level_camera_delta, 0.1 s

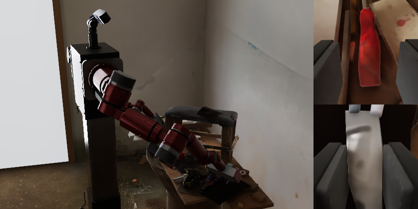R 360 910 1438, 42 72 55, 77 3 -64, 20. L 72 931 1988, 64 77 2, 3 1 -100, 32. Camera 997, 0 34 94, 100 0 0

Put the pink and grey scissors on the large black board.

R498515501500499502488 L504510499500500500499
